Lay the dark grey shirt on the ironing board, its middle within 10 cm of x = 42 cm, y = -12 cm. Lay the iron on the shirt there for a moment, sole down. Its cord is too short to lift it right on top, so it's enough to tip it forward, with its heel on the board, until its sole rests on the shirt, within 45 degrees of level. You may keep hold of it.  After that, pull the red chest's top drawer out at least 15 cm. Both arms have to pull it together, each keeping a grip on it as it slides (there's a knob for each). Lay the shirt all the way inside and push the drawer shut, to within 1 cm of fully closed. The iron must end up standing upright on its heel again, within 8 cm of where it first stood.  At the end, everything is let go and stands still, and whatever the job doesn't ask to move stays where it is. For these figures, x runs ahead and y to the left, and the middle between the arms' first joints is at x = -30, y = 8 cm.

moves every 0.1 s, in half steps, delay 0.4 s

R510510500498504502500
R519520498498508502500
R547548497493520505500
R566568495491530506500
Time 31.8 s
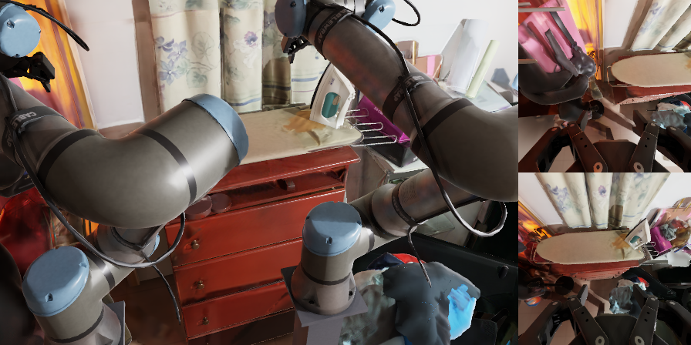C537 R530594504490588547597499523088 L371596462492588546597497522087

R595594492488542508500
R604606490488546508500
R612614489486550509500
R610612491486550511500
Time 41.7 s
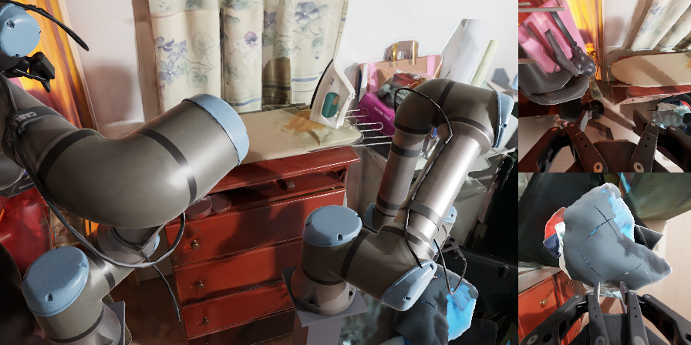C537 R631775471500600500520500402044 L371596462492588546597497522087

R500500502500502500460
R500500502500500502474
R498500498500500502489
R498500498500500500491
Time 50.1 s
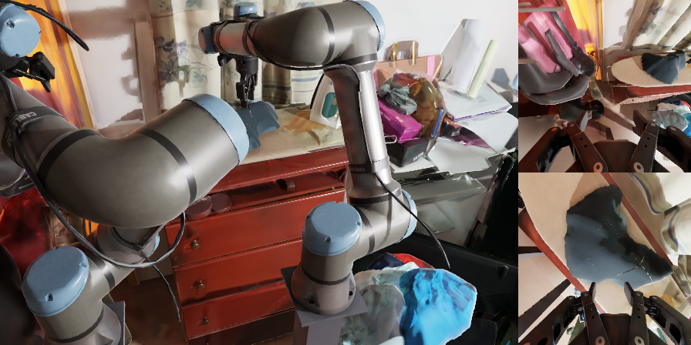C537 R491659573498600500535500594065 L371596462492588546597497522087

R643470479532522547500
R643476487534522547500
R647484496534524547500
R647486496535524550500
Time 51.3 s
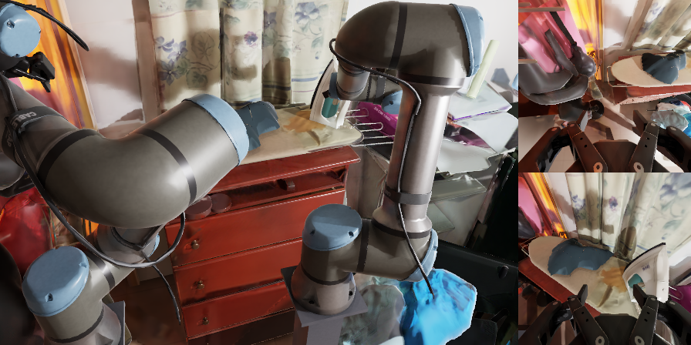C537 R562645566444558559570496571087 L371596462492588546597497522087

R562506524506504509500
R540504516503502507500
R515500507
R507498503
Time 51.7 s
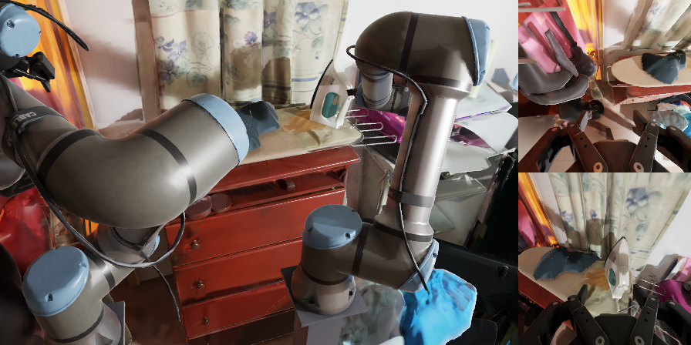C537 R582647574441546566575499567087 L371596462492588546597497522087

hold
hold
hold
R495504507
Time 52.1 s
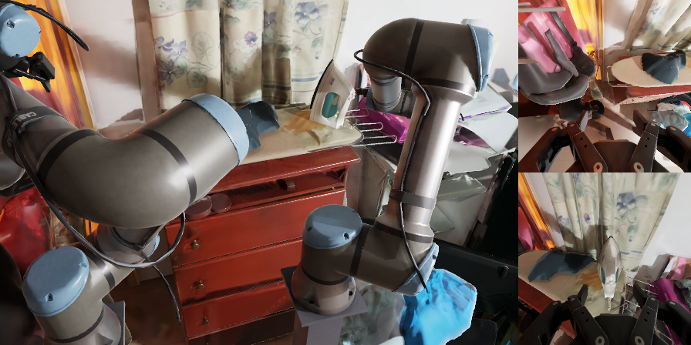C537 R589648577440542568575501566087 L371596462492588546597497522087

R489508516
R470522539
R458532557
R451536562500502498491
R454534556500502498491
R460528547500502500484
R465526544500500500493
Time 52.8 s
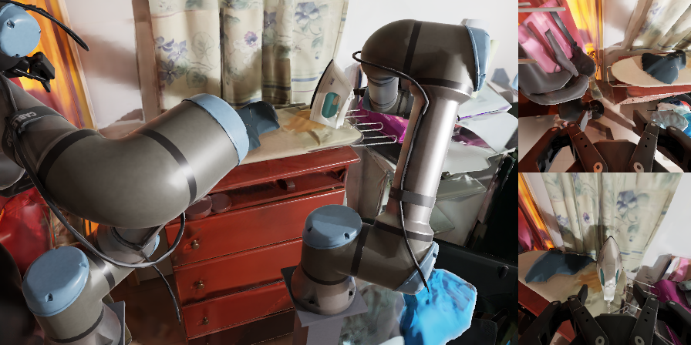C537 R586650581440542568575501566087 L371596462492588546597497522087

R476518530500500500492
R482514521
R492506509500500500460
R495504505500500500460
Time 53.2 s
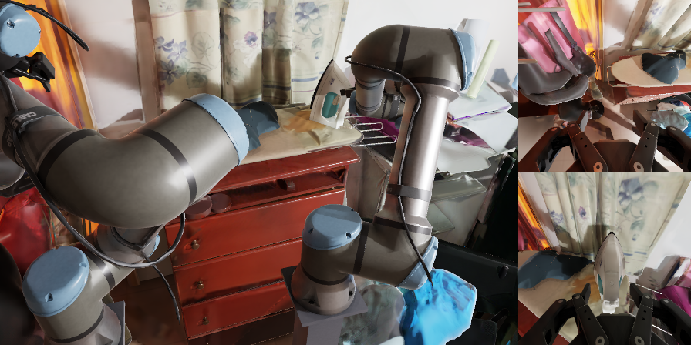C537 R578656591441543569576500565075 L371596462492588546597497522087

R500500500500500500460
R500500500500500500460
R500500500500500500460
R500500500500500500460
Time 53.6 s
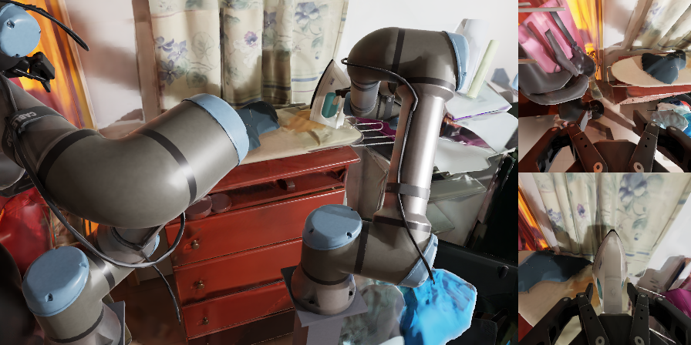C537 R575658594441543569576500565061 L371596462492588546597497522087

R500500500500500500460
hold
hold
hold
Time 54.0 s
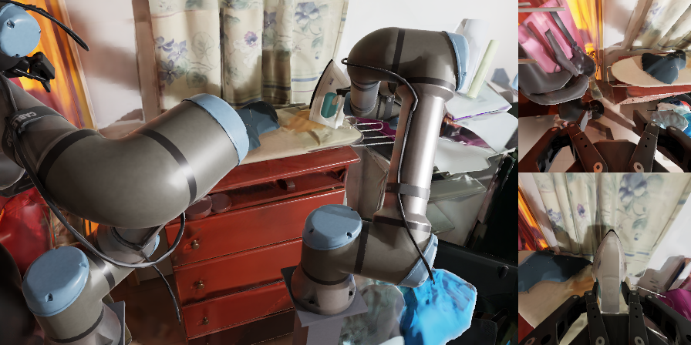C537 R575658594441543569576500565049 L371596462492588546597497522087

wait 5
R497498504498500500490
R495496505496500497490
R489490514489500492490
R484482519486500487490
R479474524481500482490
R479470524479500482490
R478466528479496480490
R478464528479492480490
